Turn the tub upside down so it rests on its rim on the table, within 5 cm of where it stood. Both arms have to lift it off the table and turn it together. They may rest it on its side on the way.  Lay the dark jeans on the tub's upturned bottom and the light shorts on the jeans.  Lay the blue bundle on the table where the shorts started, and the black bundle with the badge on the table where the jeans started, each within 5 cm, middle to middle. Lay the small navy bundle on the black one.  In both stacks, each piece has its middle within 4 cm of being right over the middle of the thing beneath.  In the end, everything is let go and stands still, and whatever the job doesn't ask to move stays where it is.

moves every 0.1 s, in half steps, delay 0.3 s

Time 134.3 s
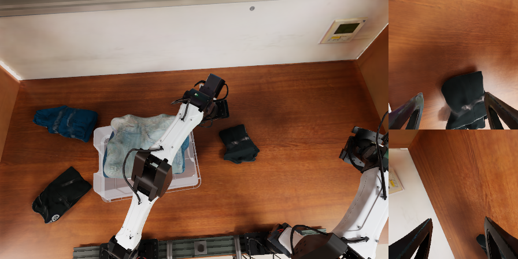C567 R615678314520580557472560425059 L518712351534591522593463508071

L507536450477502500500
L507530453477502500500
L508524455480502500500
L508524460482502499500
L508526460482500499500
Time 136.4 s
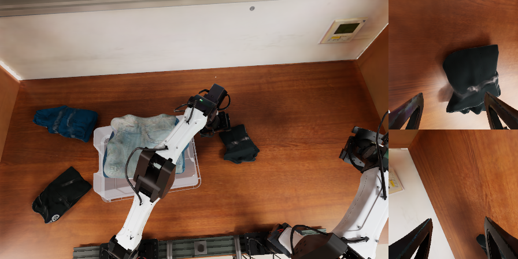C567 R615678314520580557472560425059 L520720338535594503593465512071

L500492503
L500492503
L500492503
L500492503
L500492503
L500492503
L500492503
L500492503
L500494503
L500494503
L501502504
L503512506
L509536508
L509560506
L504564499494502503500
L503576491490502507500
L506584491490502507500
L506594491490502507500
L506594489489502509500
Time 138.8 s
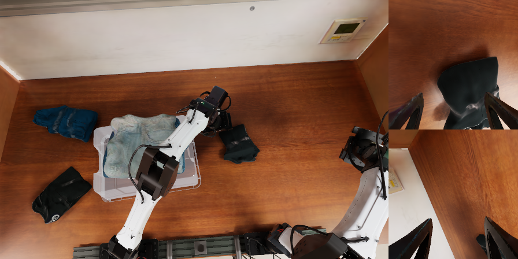C567 R615678314520580557472560425059 L523726343538592508591461510071

L501584482487502510500
L503576483489500509500
L503568486490500507500
L500562486490500507460
L498564484490500507460
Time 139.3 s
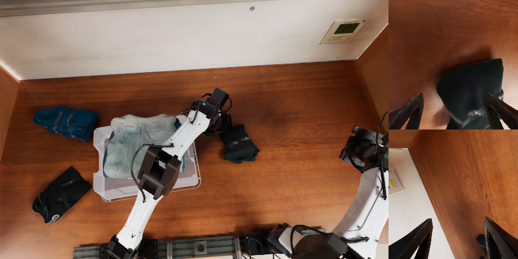C567 R615678314520580557472560425059 L524729343538592507592461510071

L500564483490502507460
L498564482489502509467
L497564480489502509479
L497564480489502509500
L497552483490500507500
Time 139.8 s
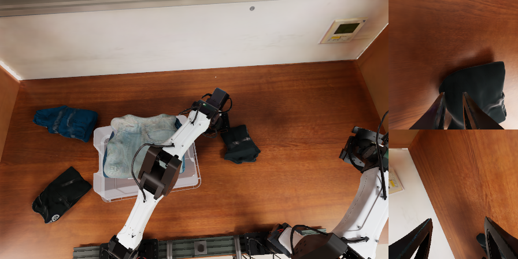C567 R615678314520580557472560425059 L524730343539592508591461510001

L498534487494500506500
L500518492
L497514494
L497512494
L497512494
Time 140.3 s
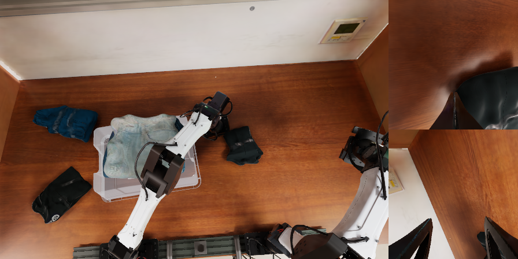C567 R615678314520580557472560425059 L524736342537593504592463511000

L497512494
L497512494
L497512494
L497510494
L496510496
L496508496
L497508497
L493492496499502501514
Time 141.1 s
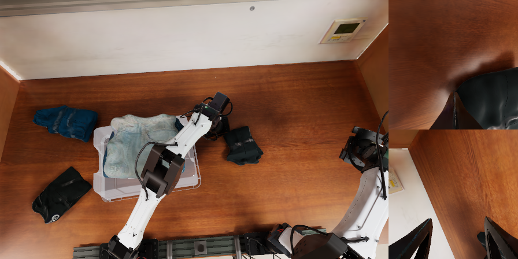C567 R615678314520580557472560425059 L525736341537593504592463511000

L490476496499502501506
L486444497499502501534
L482412502501500499530
L492390520510500493540
L499374533517500489535
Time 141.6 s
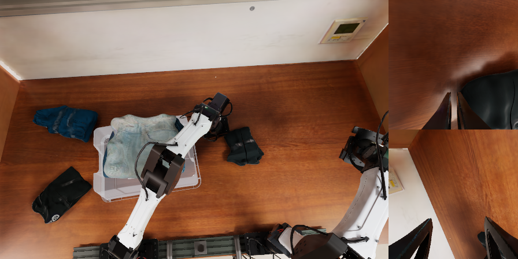C567 R615678314520580557472560425059 L522737338533594499594467513020

L503368542521500487523
L505372544522500486506
L506386542524500484500
L502402538522500486500
L500408534520502486500
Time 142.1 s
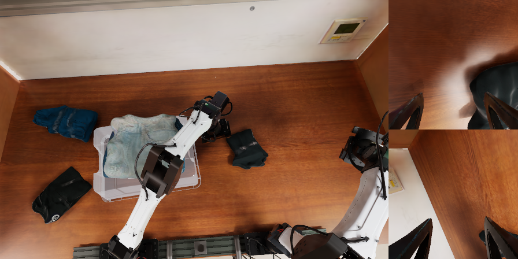C567 R615678314520580557472560425059 L521732335530595494595471515071

L500408531518502487500
L502408533518502487500
L505408535520500486500
L505414535520500486500
L500426528517500489500
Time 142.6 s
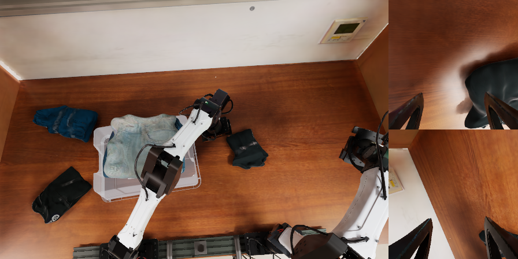C567 R615678314520580557472560425059 L521730336530595494595471514071

L499436524515500490500
L500456514510500493500
L503480506
L504502501
L503510497
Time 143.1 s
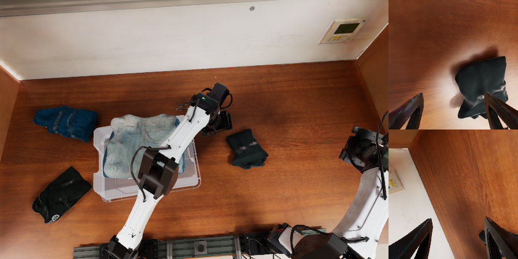C567 R615678314520580557472560425059 L521719340535594502593465511071

L503510497
L503512497
L501512499
L501510499
L501510499
L501510499
L500512497
L500512497
L499512499
L500512497
L500510497
L499510499
L499508499
L499506499
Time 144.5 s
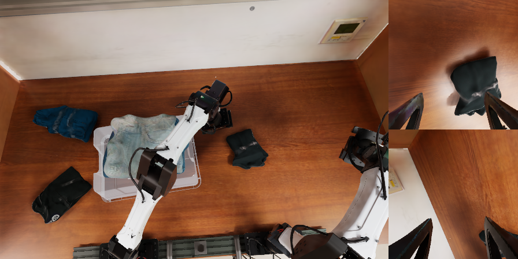C567 R615678314520580557472560425059 L521717340536593503593464511071

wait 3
L504498493
L510498484500498500500
L522500471500494500500
L536498457499492501500
L548496460503492500500
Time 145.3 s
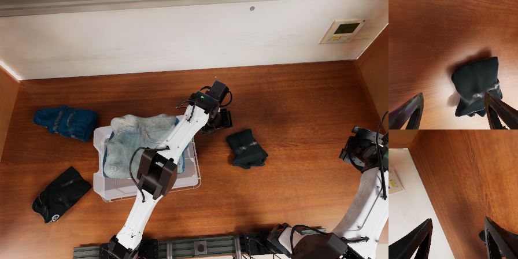C567 R615678314520580557472560425059 L521719340536593503593464511071

L549496473507492499500
L531508488506490500500
L514516497504490501500
L506520503503492503500
L503528497501494504500
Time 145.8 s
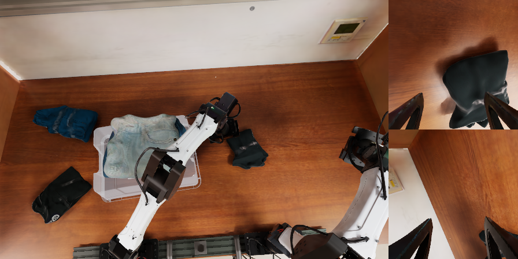C567 R615678314520580557472560425059 L530728334537593501592464512071

L504532496501496504500
L503540491499496507500
L501540490497496509500
L501536490497496509500
L501532493499496507500
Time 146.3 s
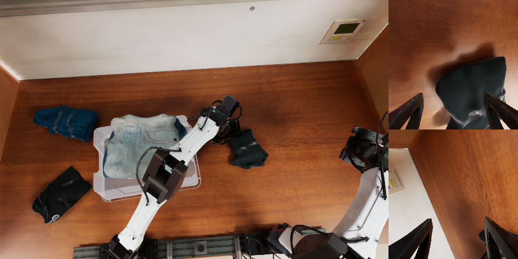C567 R615678314520580557472560425059 L532731336539592504591461513071

L504530493499496507500
L503534491499496507500
L501534490497496509500
L500532489497496509500
L497532489497498509500
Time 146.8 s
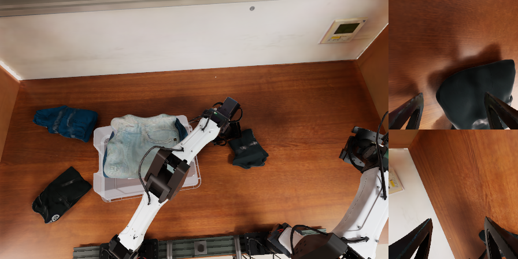C567 R615678314520580557472560425059 L533734336539592505591461514071

L497532489497498509460
L498532487497498509460
L489536483494496514460
L487538485494496514465
L487536485496498513476
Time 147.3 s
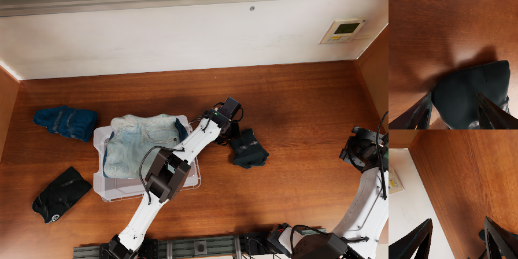C567 R615678314520580557472560425059 L535734337541591506590459513036

L487542482493498513488
L487542482493498513488
L486540483493498513488
L489538483494498511490
L489538483494498511490
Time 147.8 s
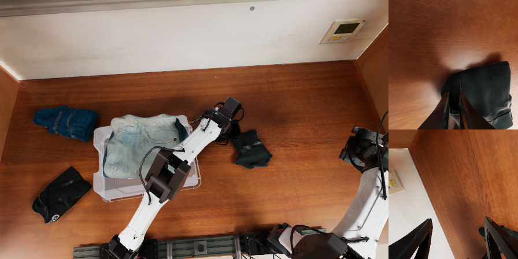C567 R615678314520580557472560425059 L535733337540591507590459513013

L487540482493498510490
L487540482492498511490
L487540482492498511490
L489538483493498510490
L489538486493498510490
L489538483493498510490
L489532483496498510490
L490524482497500509490
L490506479504500504490
L493484479510502501490
L496454476520506497490
L501424476527508493490
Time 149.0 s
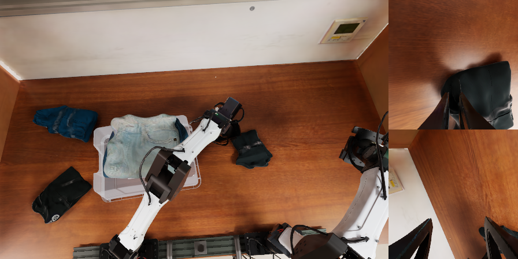C567 R615678314520580557472560425059 L535733337541591508590459513013

L510396479532512487490
L520368488539516480490
L530350495545522474490
L532340495548526471490
L538342490548530468490
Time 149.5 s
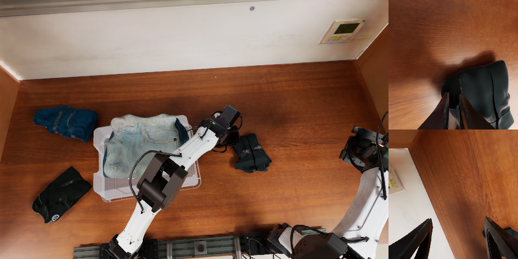C567 R615678314520580557472560425059 L534730332544588517589454505013

L541348484544534467490
L546346478539540466490
L551342474536544463490
L541362478529534470490
L541362473527534470490
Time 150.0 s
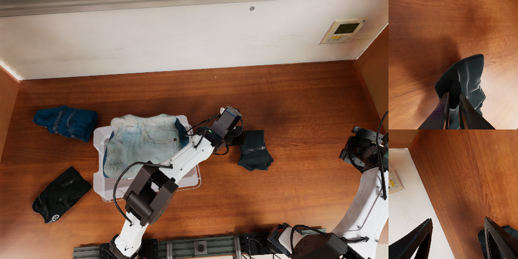C567 R615678314520580557472560425059 L540715331558577528581445483013

L544356473525536469490
L545350474527536467490
L539356483525528469490
L535354484524526470490
L530362490524520473490
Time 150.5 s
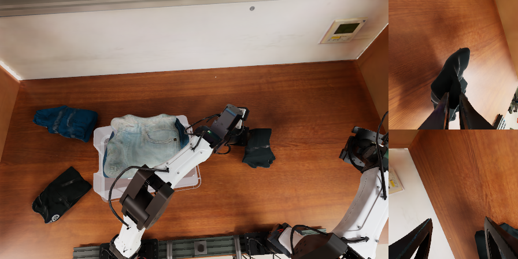C567 R615678314520580557472560425059 L546705327571567521569438463013

L524366493522516474490
L518382493520514477490
L515386493518512479490
L514386494520510480490
L514388497520508480490
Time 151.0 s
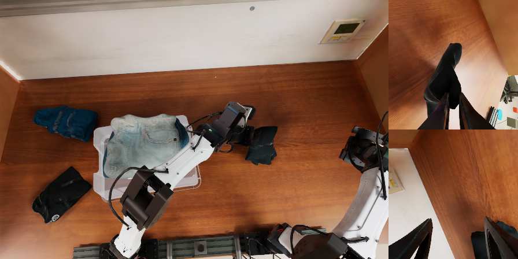C567 R615678314520580557472560425059 L549700326576563518563436457013

L514388497520508480490
L510396496517508483490
L506418497514506486490
L503454497508504491490
L500492497
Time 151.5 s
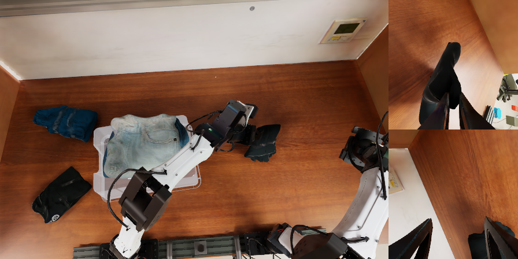C567 R615678314520580557472560425059 L551692326580558518558434452013

L500514500
L500516503
L500516503
L500516503
L500516503
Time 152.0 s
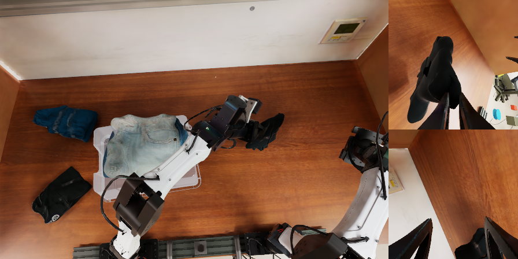C567 R615678314520580557472560425059 L551684325583553519554434448012

L499516504
L499516501
L499516501
L499516501
L499516501
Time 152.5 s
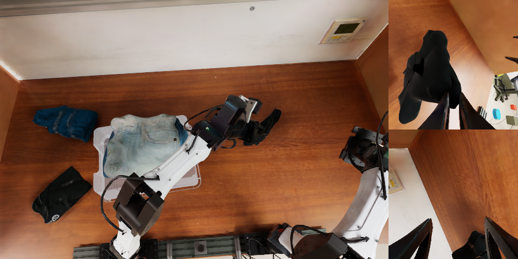C567 R615678314520580557472560425059 L551684325583553519554434448012

L499516501
L499516501
L499512501
L499510501
L497506500
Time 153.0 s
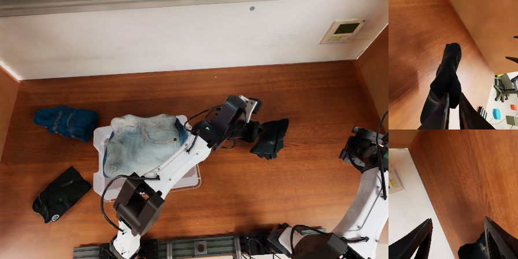C567 R615678314520580557472560425059 L552684325583553518554434448012

L497504500
hold
hold
hold
L493494504500496500490
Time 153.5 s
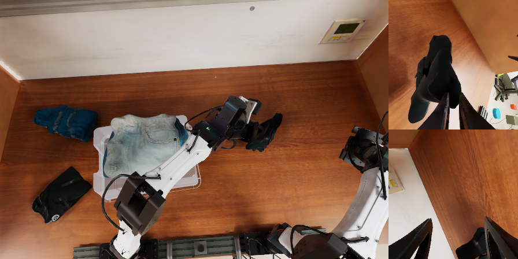C567 R615678314520580557472560425059 L551686325583554518554434448012

L487486504
L475466506500490500490
L463446506500488497490
L443414506500482494490
L425380508504476490490
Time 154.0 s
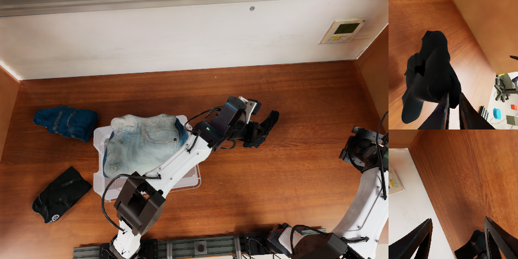C567 R615678314520580557472560425059 L551687325582554519555434449012

L411348508507472484490
L432374504507478487490
L426384504506476489490
L415396501500472492490
L397384500500468489490
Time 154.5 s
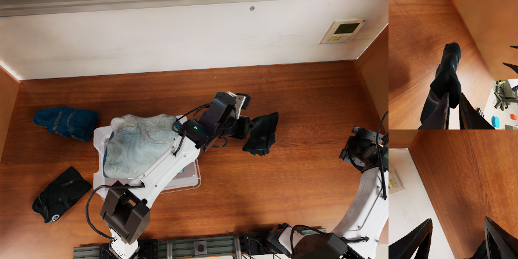C567 R615678314520580557472560425059 L541675327581553527559433455012

L387366495506466486490
L387362490507466484490
L388376486506466486490
L390390490504466487490
L394400491504466487490
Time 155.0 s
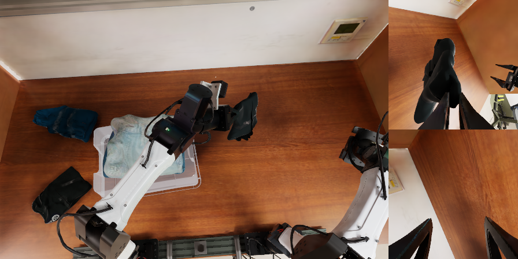C567 R615678314520580557472560425059 L524657328577549541563431465012

L397402491507468487490
L404402487510470487490
L408402483510470487490
L411404483511472489490
L409406484513472487490
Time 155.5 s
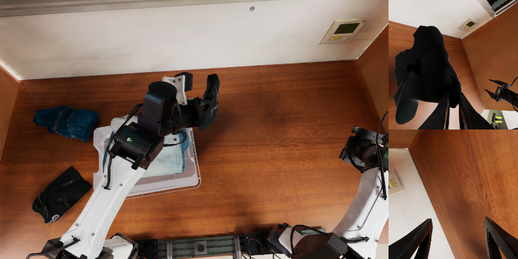C567 R615678314520580557472560425059 L502642328568545557566428479012

L408406483514472489490
L406410478514470489490
L406412478514470489490
L406416478513468490490
L406420475514468491490
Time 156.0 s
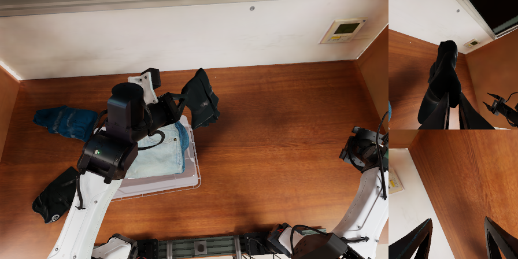C567 R615678314520580557472560425059 L486633327559542569566425489012

L406424475514470491490
L405432474513470493490
L406436473513470493490
L408442471514468494490
L408444468513468496490
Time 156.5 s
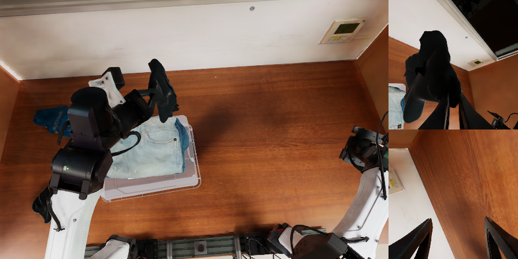C567 R615678314520580557472560425059 L470626327546538580565424499012

L405456468511468497490
L405466471508466497490
L408476471508468497490
L412486470507468499490
L412496473504468499490
